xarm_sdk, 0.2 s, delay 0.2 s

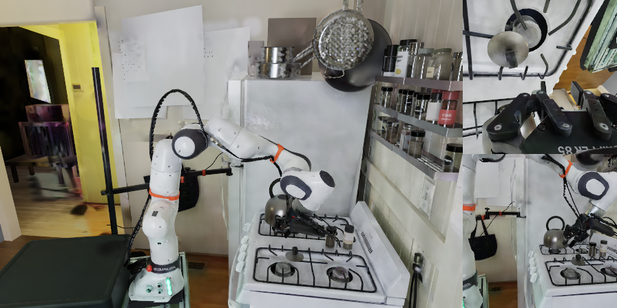R 474 -53 132, -29 44 -85, -95 -1 32, 44. Camera 78 -1101 795, 17 94 -28, 98 -18 0
arm.set_servo_cartesian([474.0, -52.9, 132.4, 159.2, 24.7, -98.7])
arm.set_gripper_position(422)

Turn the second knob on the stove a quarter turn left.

arm.set_servo_cartesian([446.7, -9.6, 123.7, 156.4, -13.2, -70.3])
arm.set_gripper_position(424)
